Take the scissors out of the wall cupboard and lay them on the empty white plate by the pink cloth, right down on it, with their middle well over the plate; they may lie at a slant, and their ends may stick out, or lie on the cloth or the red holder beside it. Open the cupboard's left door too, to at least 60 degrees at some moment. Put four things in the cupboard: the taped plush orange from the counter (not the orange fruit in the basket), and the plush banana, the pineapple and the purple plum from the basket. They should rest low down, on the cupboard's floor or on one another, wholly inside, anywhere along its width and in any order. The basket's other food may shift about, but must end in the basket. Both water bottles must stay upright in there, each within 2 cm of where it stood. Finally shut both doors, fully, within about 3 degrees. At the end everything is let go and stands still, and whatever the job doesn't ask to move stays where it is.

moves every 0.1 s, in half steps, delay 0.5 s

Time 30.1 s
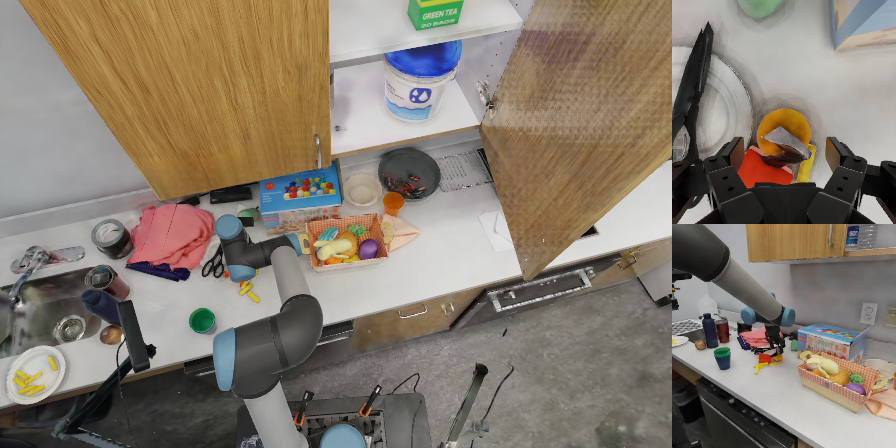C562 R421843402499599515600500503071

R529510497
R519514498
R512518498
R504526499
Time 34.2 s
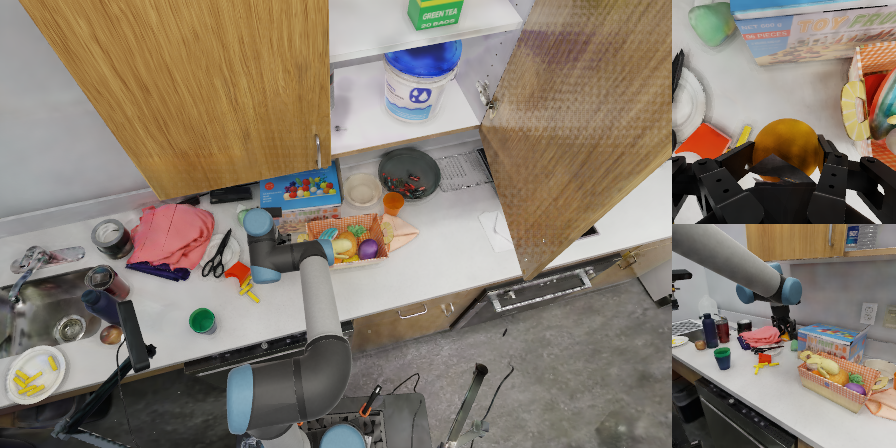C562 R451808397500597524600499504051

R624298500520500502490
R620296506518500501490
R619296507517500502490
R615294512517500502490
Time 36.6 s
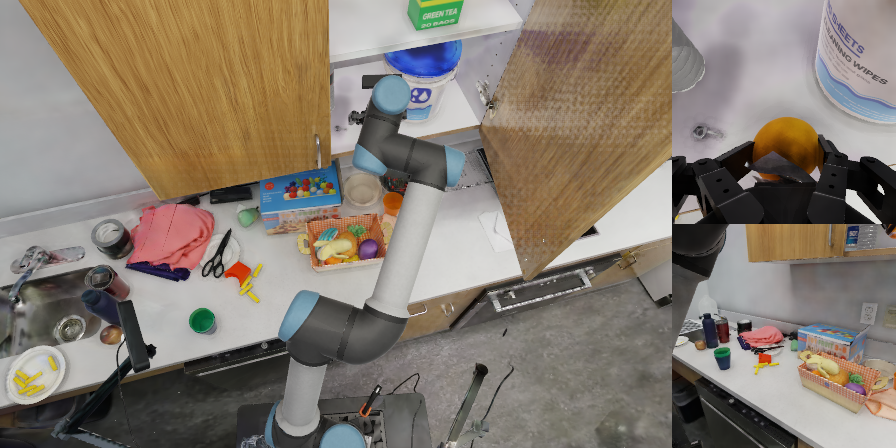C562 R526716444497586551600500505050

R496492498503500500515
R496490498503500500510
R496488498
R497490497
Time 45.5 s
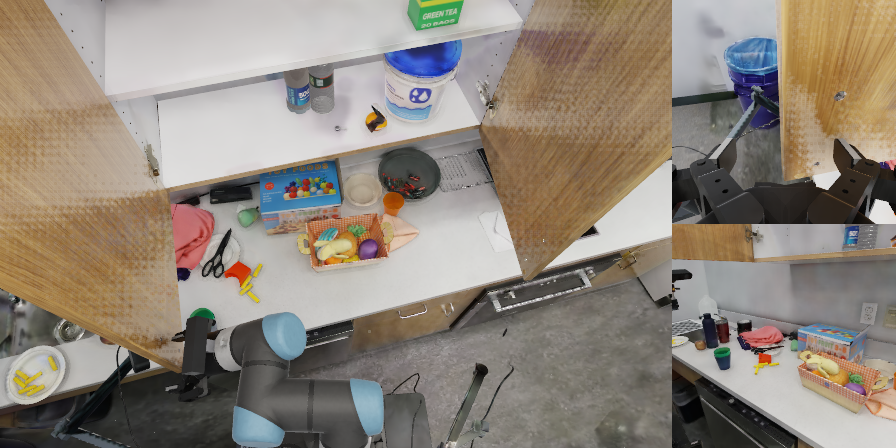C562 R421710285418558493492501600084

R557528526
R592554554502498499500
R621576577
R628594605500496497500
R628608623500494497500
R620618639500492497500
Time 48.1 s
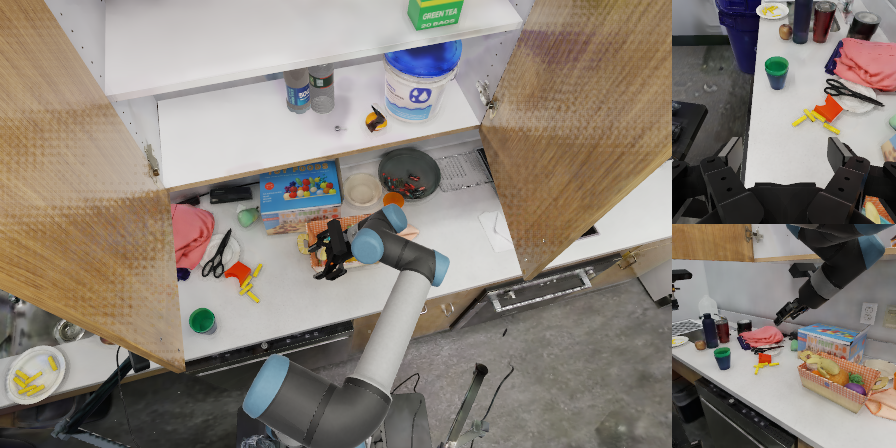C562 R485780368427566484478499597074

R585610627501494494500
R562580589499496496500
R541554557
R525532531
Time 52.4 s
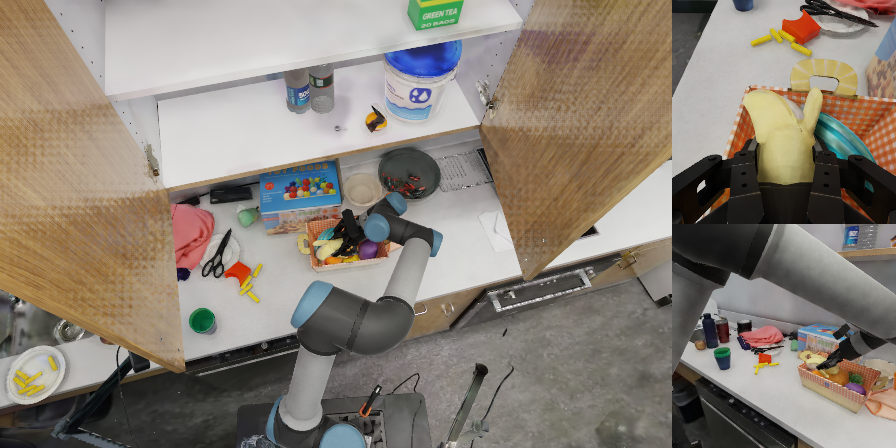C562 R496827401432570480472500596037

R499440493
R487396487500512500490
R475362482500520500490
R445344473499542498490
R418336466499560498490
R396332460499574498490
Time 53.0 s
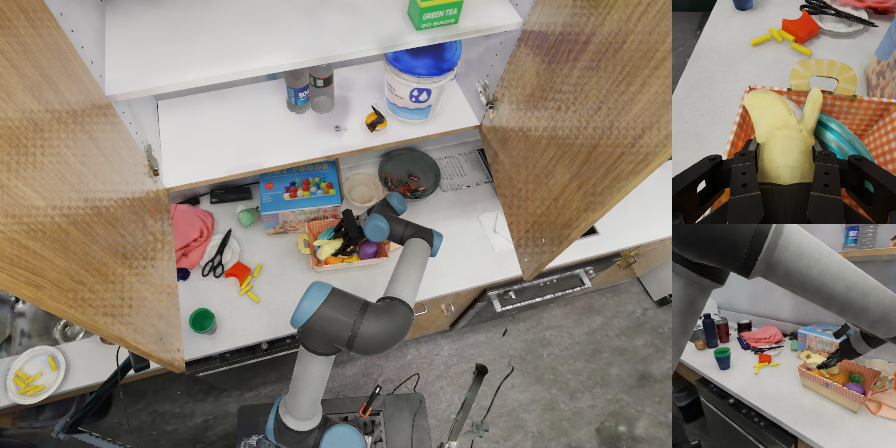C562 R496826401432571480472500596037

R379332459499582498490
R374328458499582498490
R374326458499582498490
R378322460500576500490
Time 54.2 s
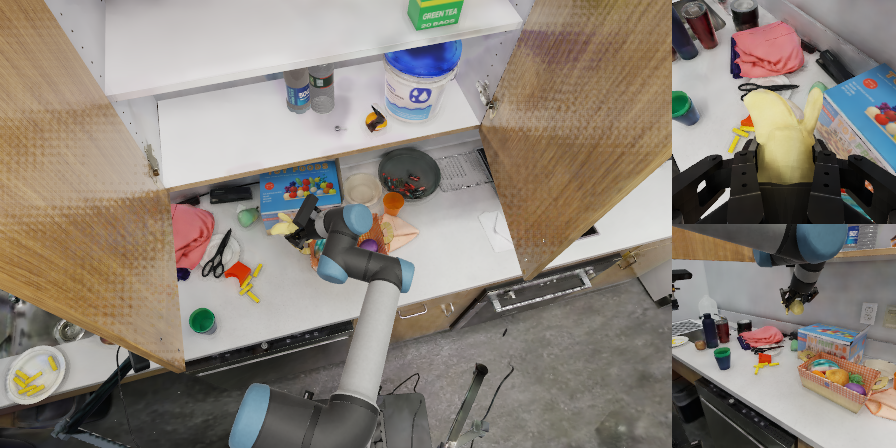C562 R466770390438573528542501591037

R406298489502538499490
R396310512502536499490
R386322533500536500490
R374354570500534500490
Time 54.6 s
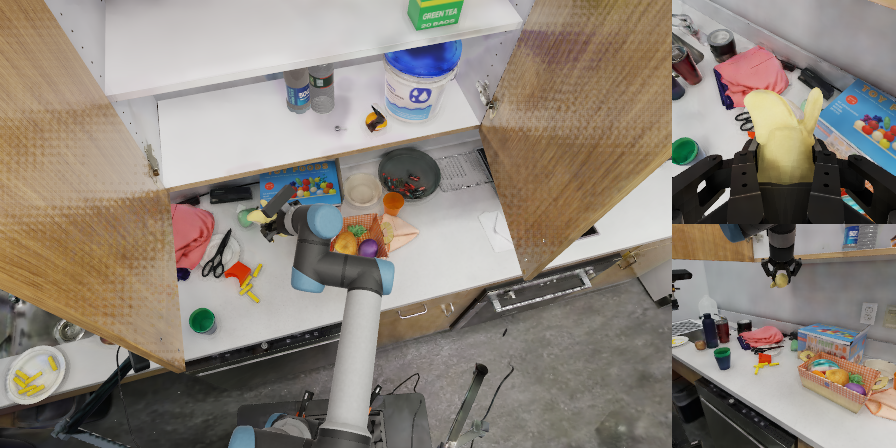C562 R453747386446574541561501579037

R364382599500532500490
R362424629500528500490
R360458649500524500490
R365494660500520500490
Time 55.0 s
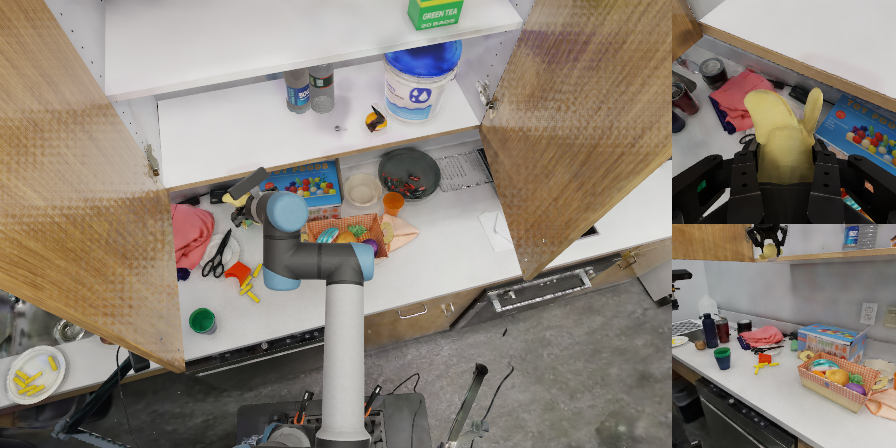C562 R442723385454574549573500568037

R371520665500516500490
R388552652499512498490
R406576635499508498490
R431584599
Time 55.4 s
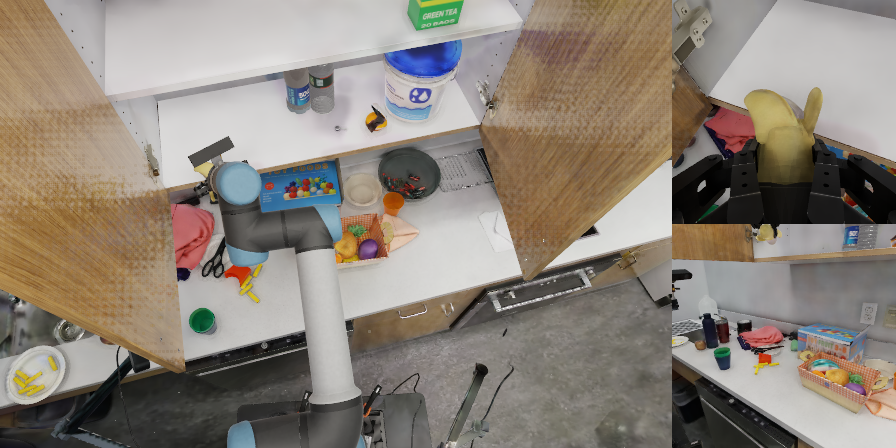C562 R427707396461574555582500558037

R453586569
R473566543
R484546525
R491530515498500501525
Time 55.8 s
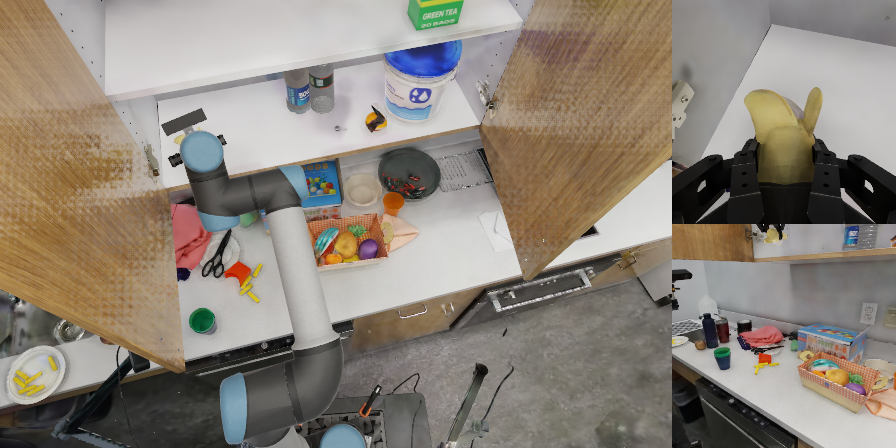C562 R412708414466574558586500551037

R495520509498500501525
R497514505498500501525
R497512505498500501525
R498510504497500500518
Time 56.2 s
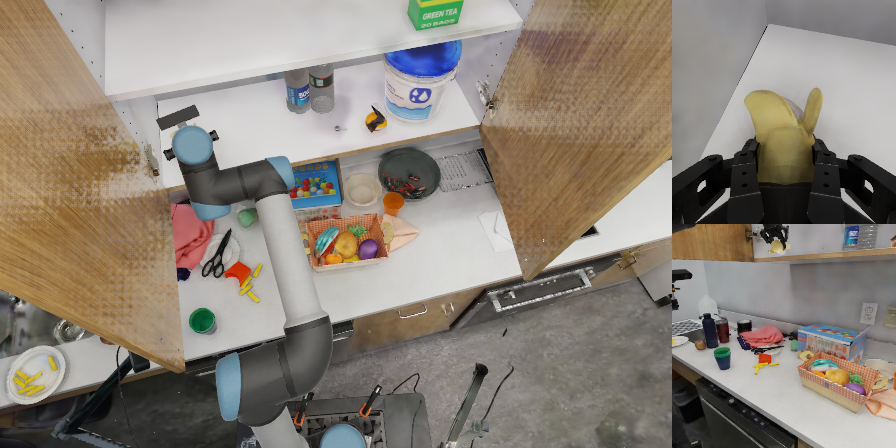C562 R405716424467574558587499550037

R498508504
R500504503
hold
hold
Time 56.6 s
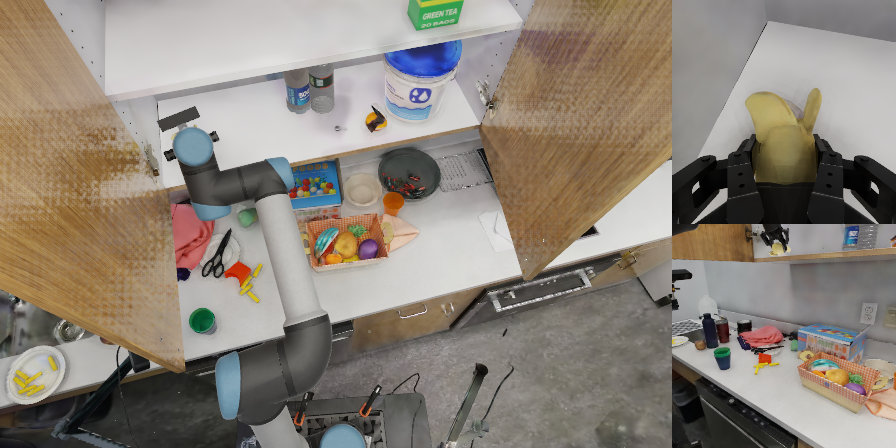C562 R405718425466574558587500550051

R502496499
R502496499
hold
hold
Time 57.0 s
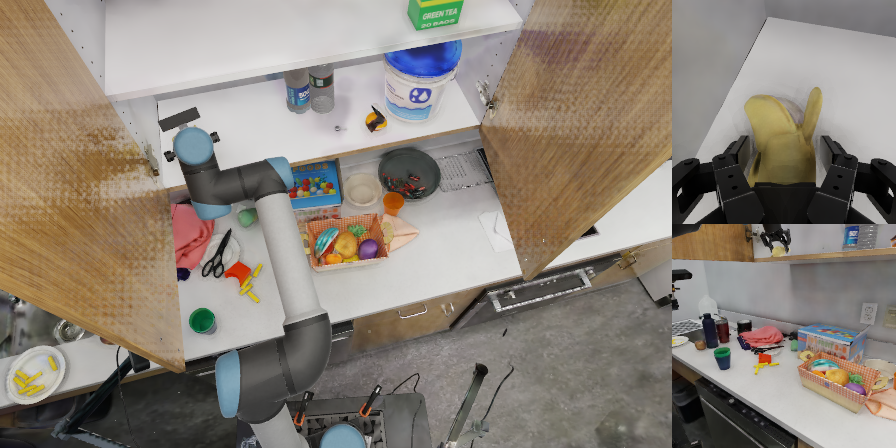C562 R404720425467575557587500550062

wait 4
R511474481
R521450465
R550428434500502500500
R575414408500504500500
R610432388497508500500
R637454374497512500500
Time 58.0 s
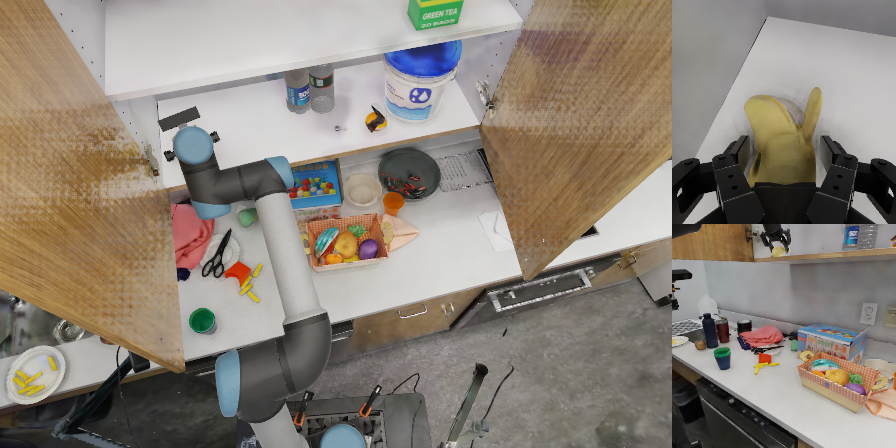C562 R404719425467575557587500550062

R654502376494516499500
R663540381492518499500
R659588400492520499500
R652622418490522500500
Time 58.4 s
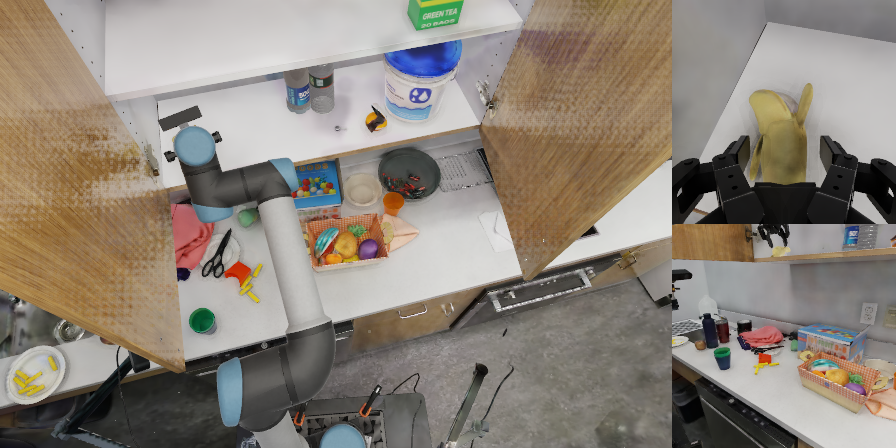C562 R409712419467575558587500549062

R639654439490522500500
R627674457490522500500
R617688470490522500500
R612696479489524499500
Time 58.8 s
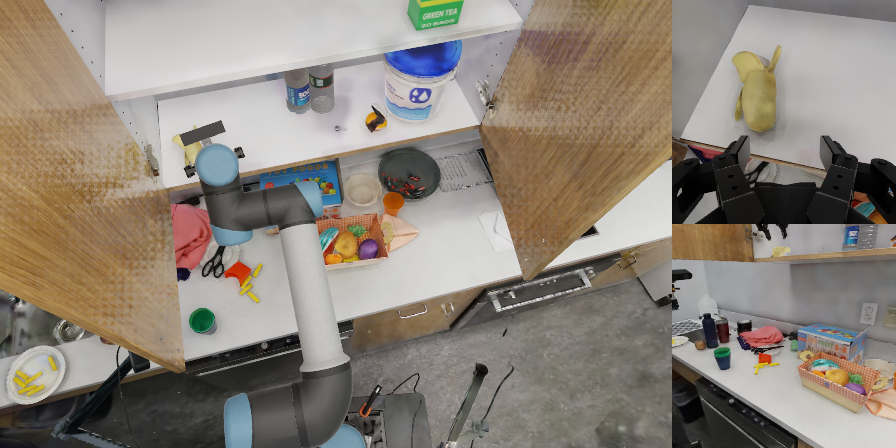C562 R427710404471576558590501544062

R611698488489526499500
R611700495489528499500
R614698501486532498500
R616696504486534498500
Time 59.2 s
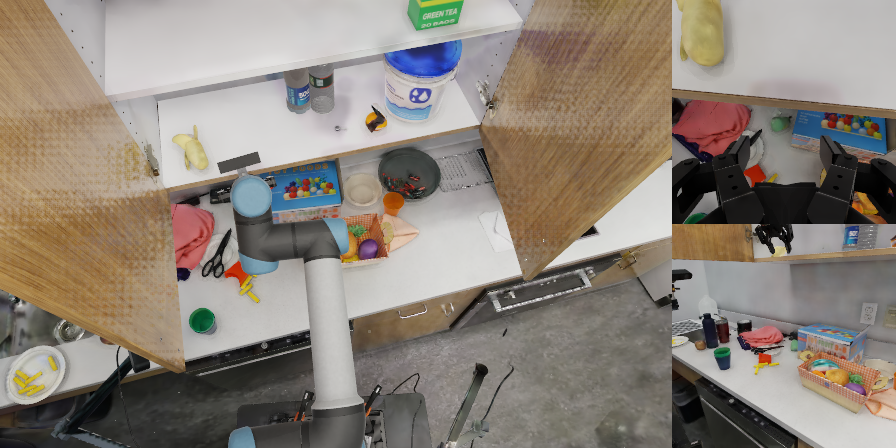C562 R444726396476578557593502536062

R619694507486536498507
R621694510483538498507
R623694516483540498511
R626694519482542499510
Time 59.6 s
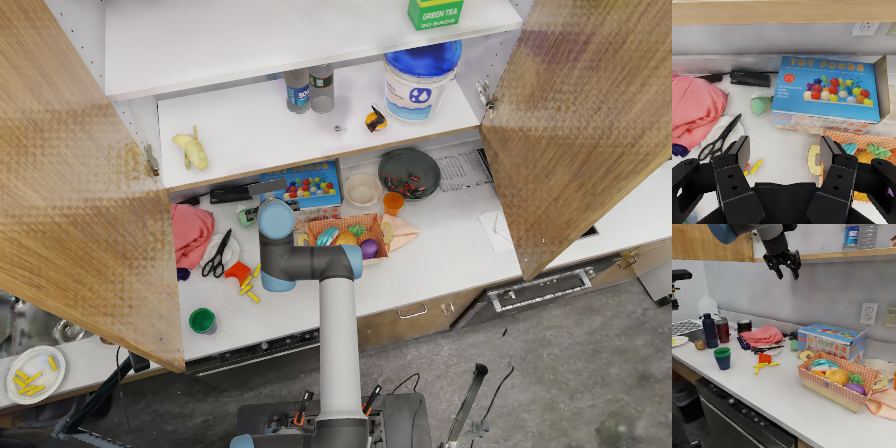C562 R458750395482581556597503526062

R630692524480546498509
R632690527479548499508
R635686530478550498509
R634684533478552498509
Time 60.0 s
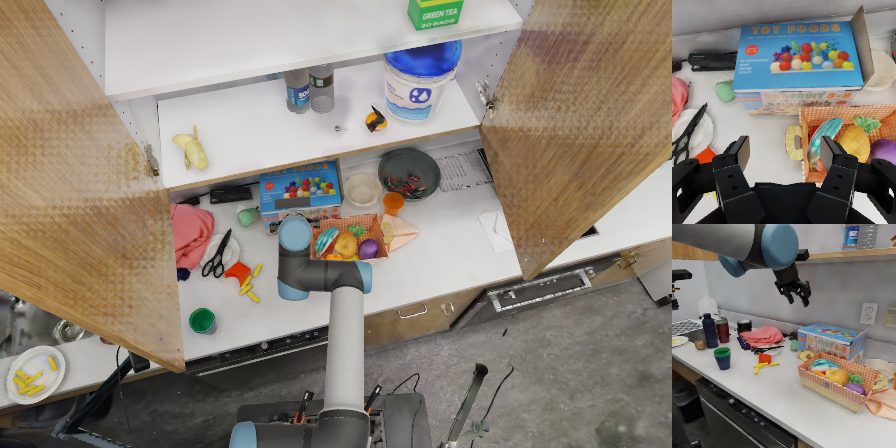C562 R472773396491584553599504511065

R622664530479546499508
R608646529482542499508
R578604520486530498500
R550568514492520499500
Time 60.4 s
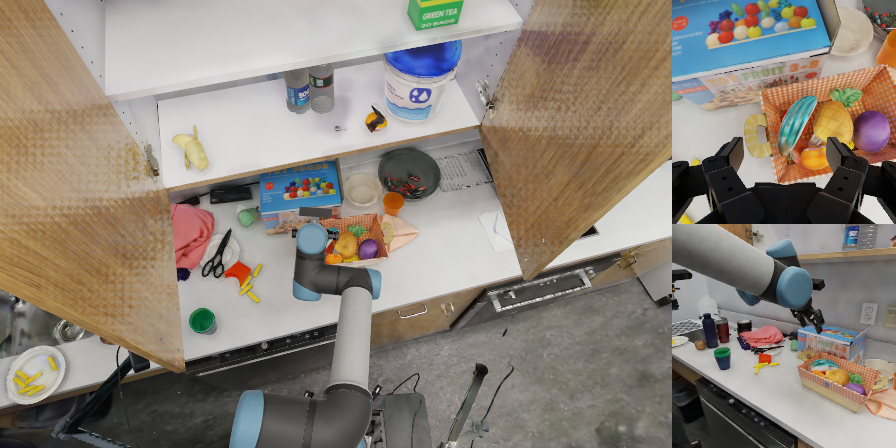C562 R487795399501588548600503493075

R529538507494512499500
R514522504497506500500
R507512502
R504508502
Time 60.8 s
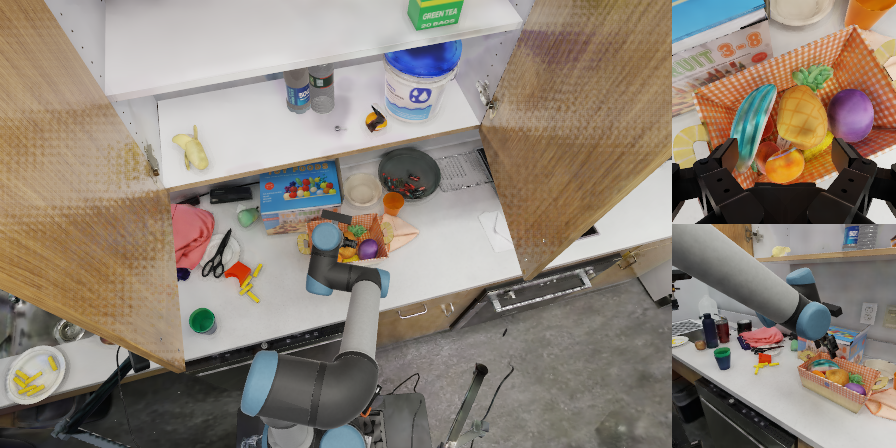C562 R502815403510592539596501473083

R503506500
hold
hold
hold
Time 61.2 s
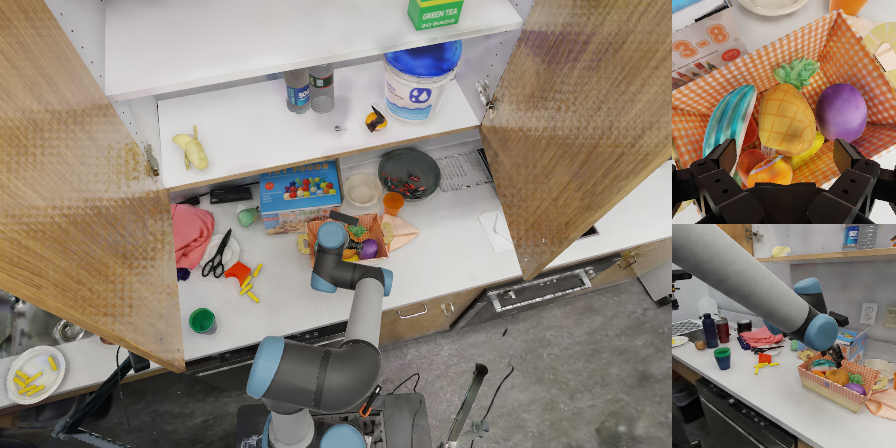C562 R506820404512593536594500467085

hold
hold
R503522507
R505544516
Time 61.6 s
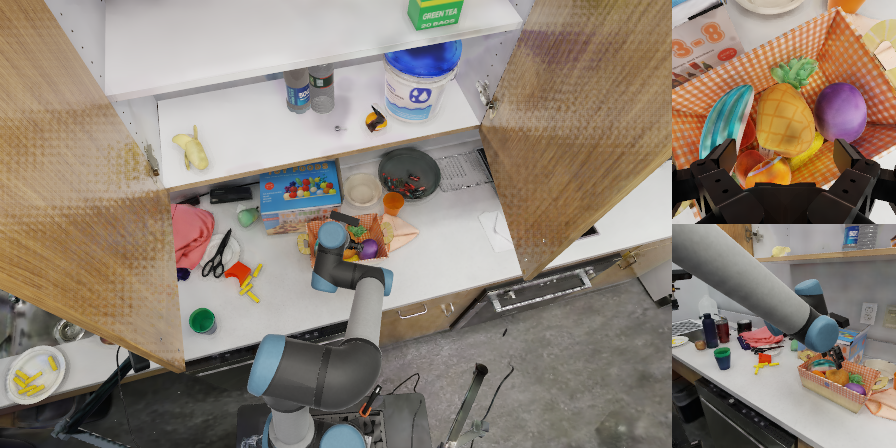C562 R507821404513593535594500467085

R510572525
R512592531
R515602534
R513606536
R512592531
R510578528
R506554521
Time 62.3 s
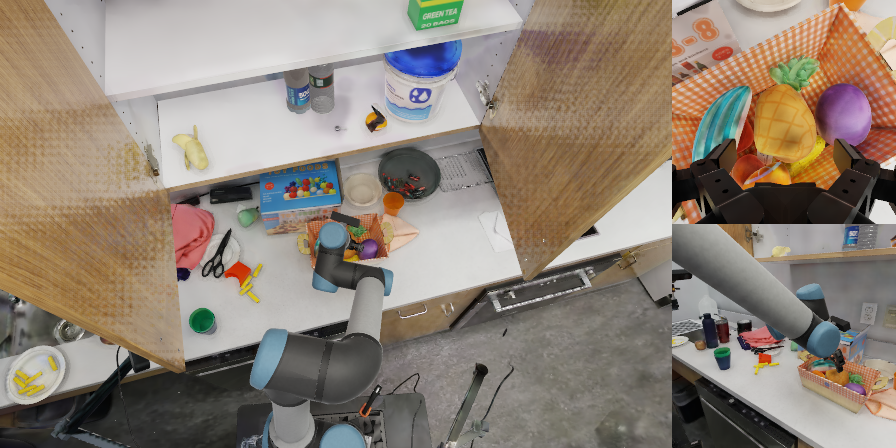C562 R508826406513593535594500466085

R503532513
R501516507500498500460
R500506503500498500460
R499500498500498500460
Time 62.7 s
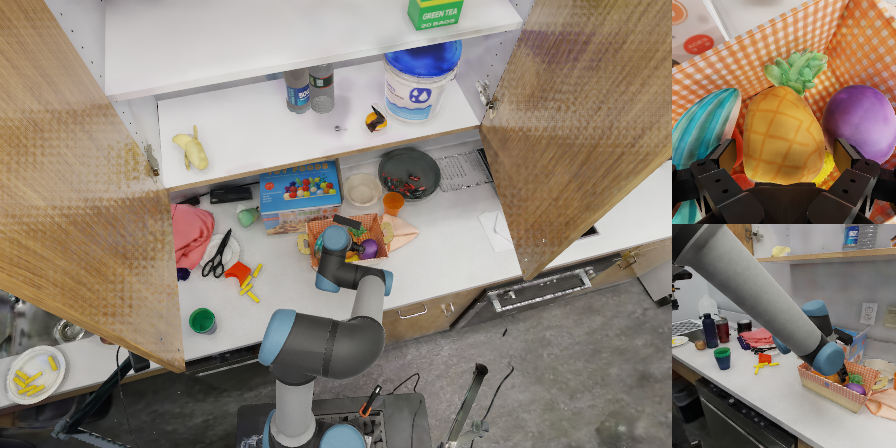C562 R509838410513593535594500466085

R499498498500498500460
R499498498500498500460
R499498498500498500460
R499498498500500500460
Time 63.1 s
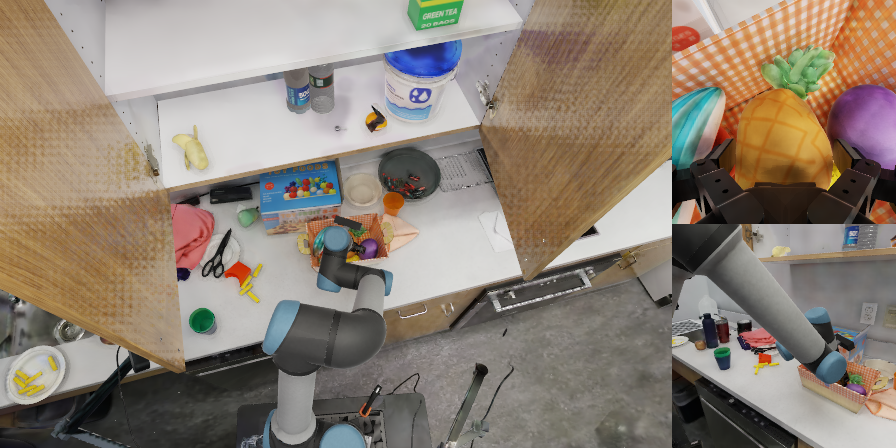C562 R510843412513593535594500467084

R499498498500500500460
hold
hold
hold
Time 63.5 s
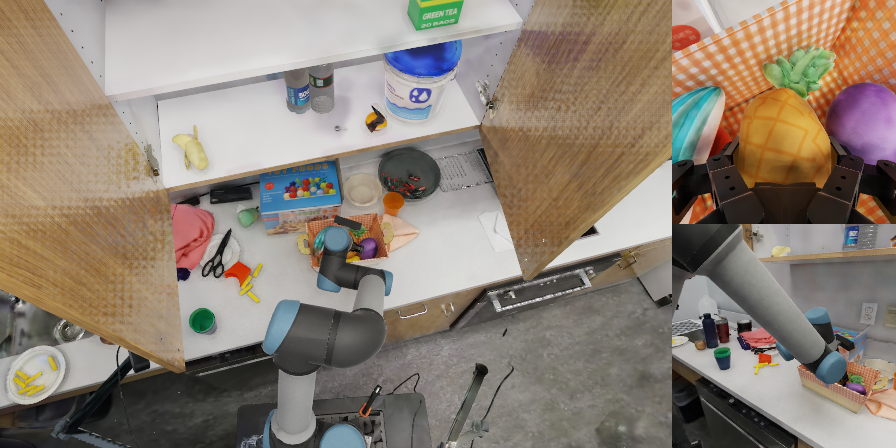C562 R510843412513593535594500467068

R498468494
R497438490
R493394482
R492358478
R485332471501498502490
R478316466503494500490
R454312455507484499490
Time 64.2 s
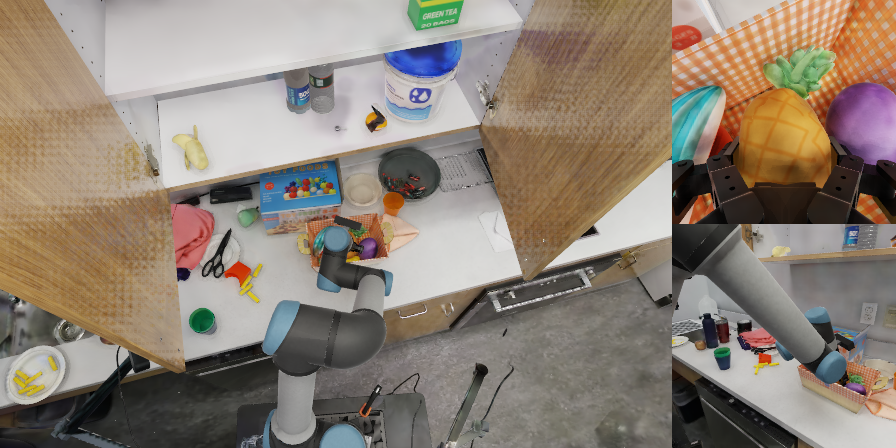C562 R510842411513593535595500467068

R433310446511476501490
R413312437516468500490
R398314431517462499490
R392314430517460499490
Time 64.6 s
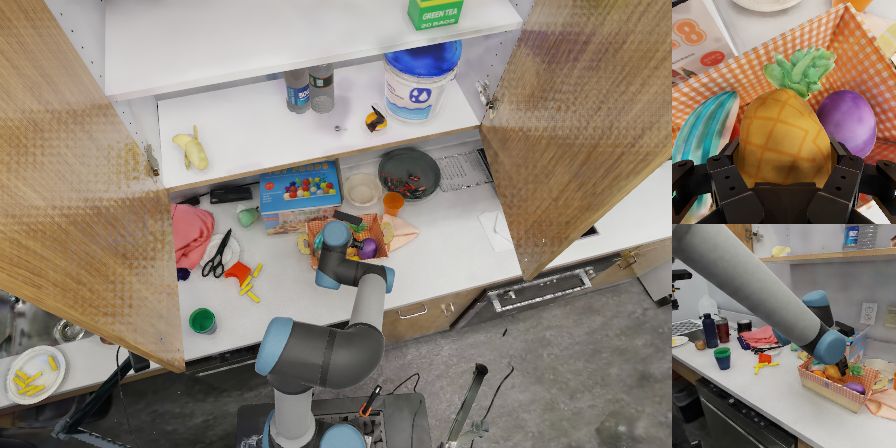C562 R509827408512593535595500467068

R389314430517460499490
R392310436517462499490
R394306442516466500490
R399300448516468500490
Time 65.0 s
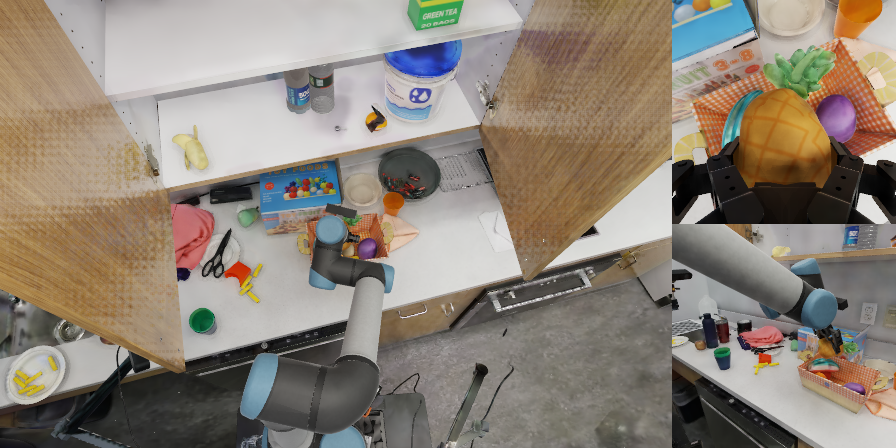C562 R503804403509591540597501475068

R403296453514470499490
R406292457513472500490
R410288462513474500490
R414286467510478500490
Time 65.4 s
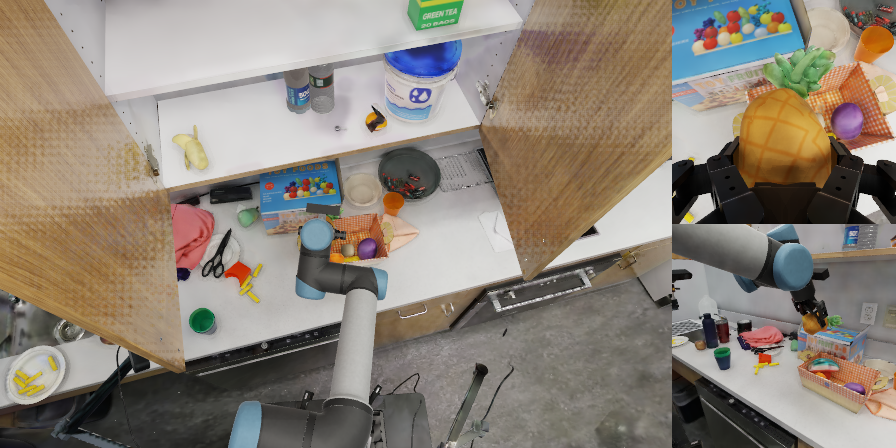C562 R490782394502588547600502491067

R416284470510480500490
R415284481510482500490
R414286489508482501490
R404298518507482499490
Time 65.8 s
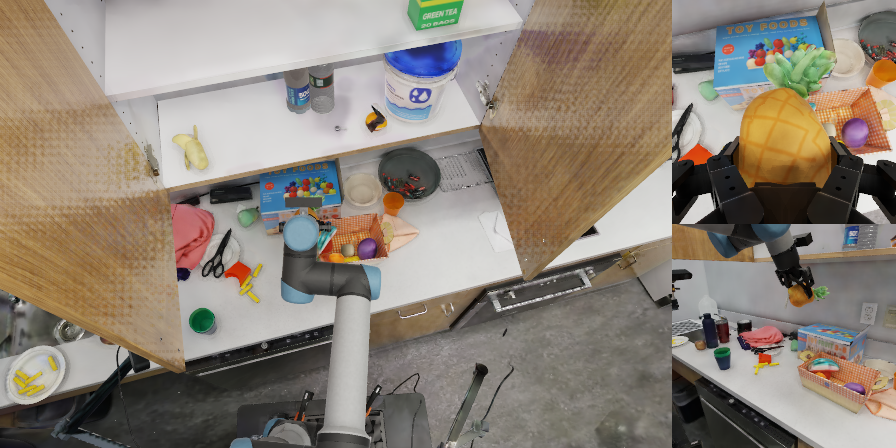C562 R478758389496585552600502504067

R394312544507482499490
R381348585507484499490
R374380617507486499490
R370426648506488501490
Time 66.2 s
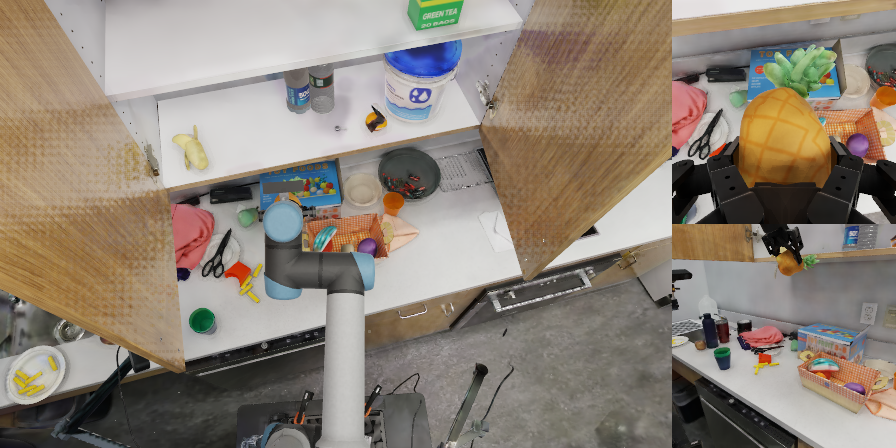C562 R468732385492583555599501512067

R371460668504490499490
R375494680503492500490
R381518684503492500490
R398550667
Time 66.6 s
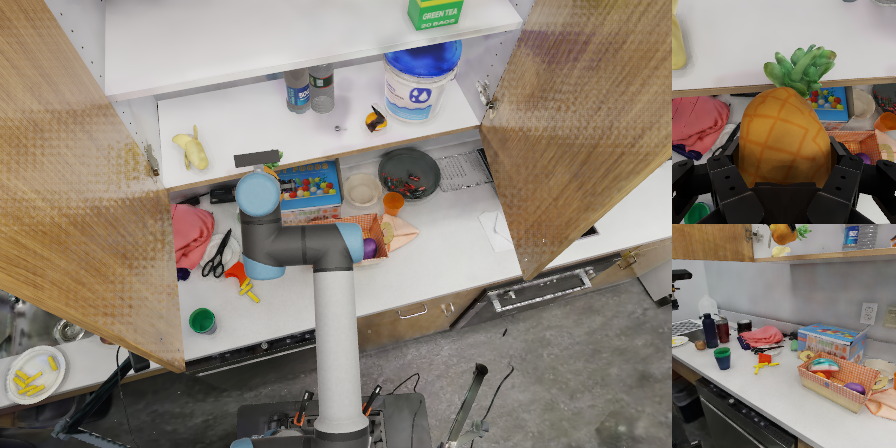C562 R457709390488581557598501519067

R416574650
R438584611
R459584580
R475564549
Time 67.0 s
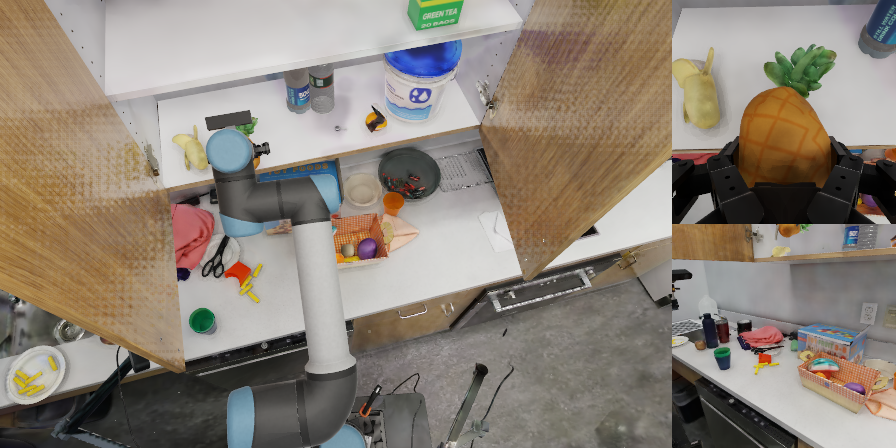C562 R442702409486580558597500524067

R484544528
R491528515499500498518
R493518508499500498518
R494514505499500498518
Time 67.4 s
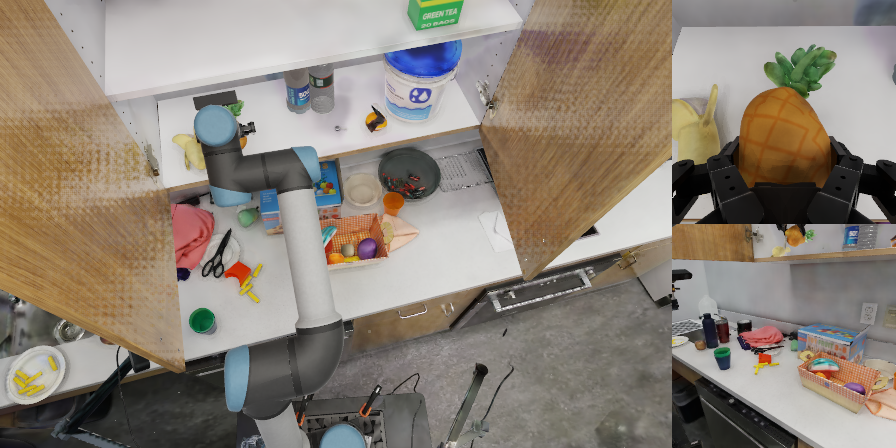C562 R432709427484580558597500526067

R494510505500500500518
R495508504500500500512
R497506503
R498504501
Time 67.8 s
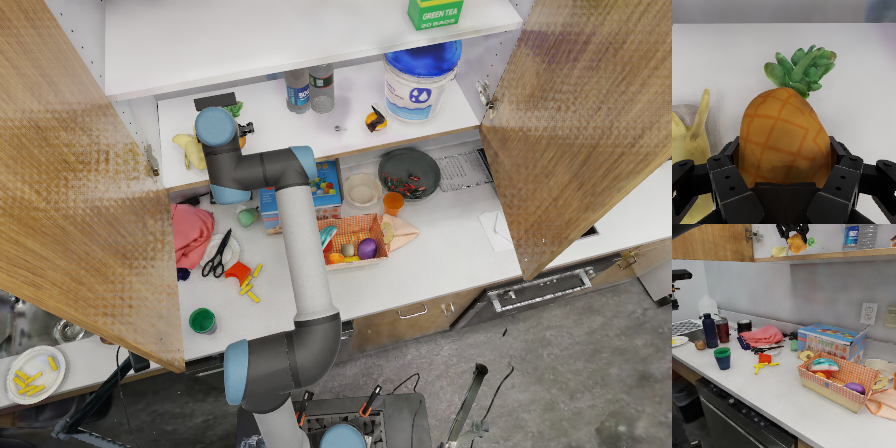C562 R430714431484579559597500526067

hold
hold
hold
hold
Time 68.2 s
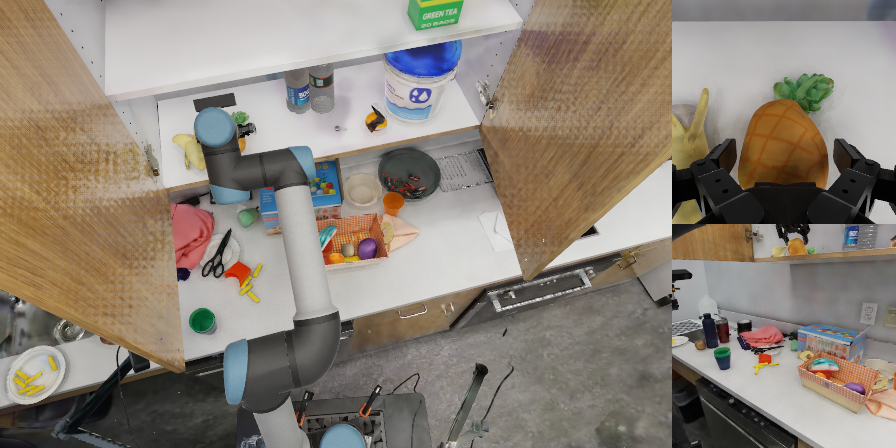C562 R429715431484580558597500526084

hold
hold
hold
hold
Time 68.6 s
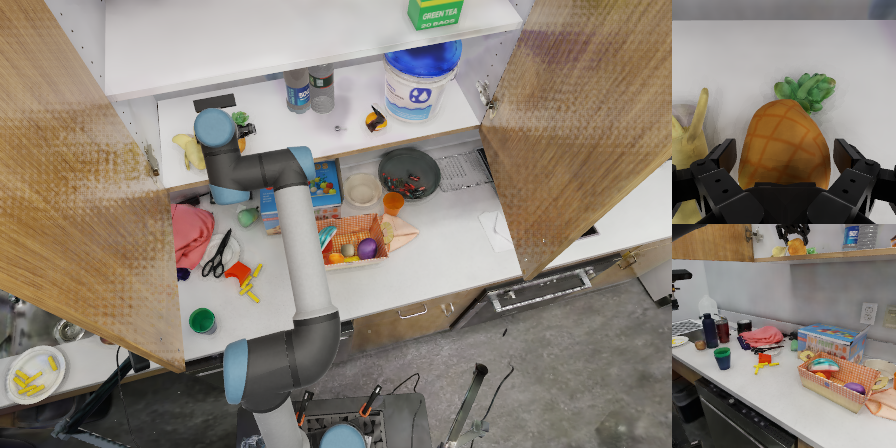C562 R429716431484580558597500526084

hold
R506474482
R511450463
R533428427
R554412395499504498500
R581422365497506500500
R605438346496510498500
R624470338493514498500
R637498335492516496500
R644540350489520496500
R647576366486524496500
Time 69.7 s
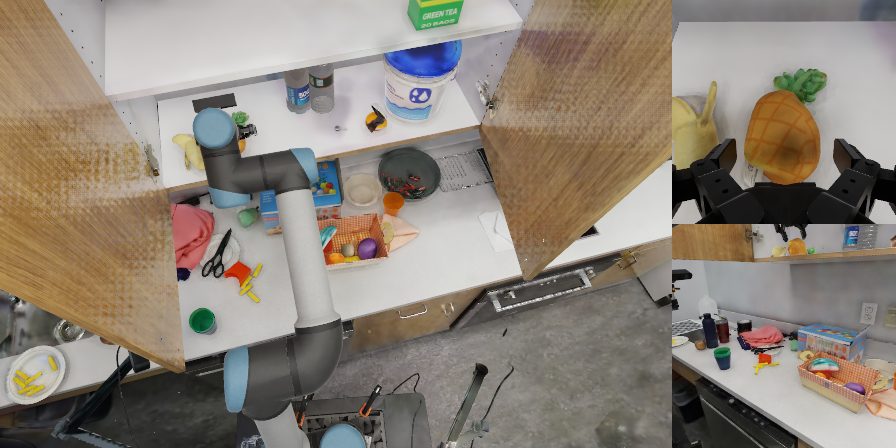C562 R432709424485580558597500525084

R640616400486526496500
R632646427486528496500
R618670461486530496500
R607686483485530494500
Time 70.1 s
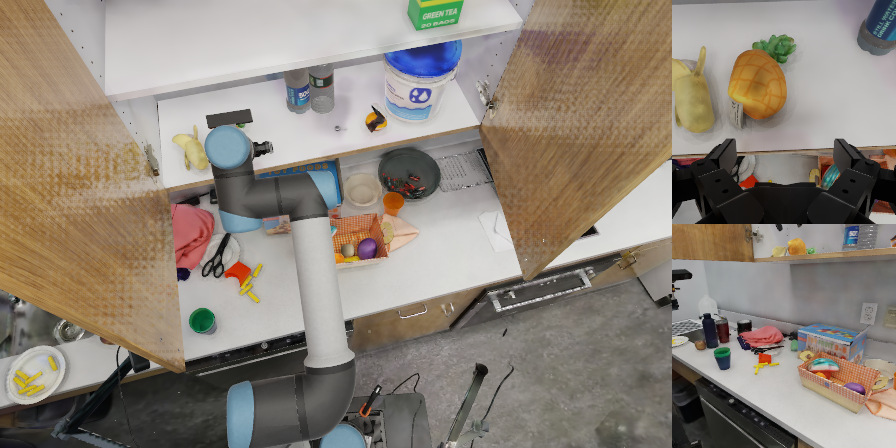C562 R446704406488582557598500520084

R599694502483532495500
R595698513482534494500
R596700520482536494500
R595700526481538492500
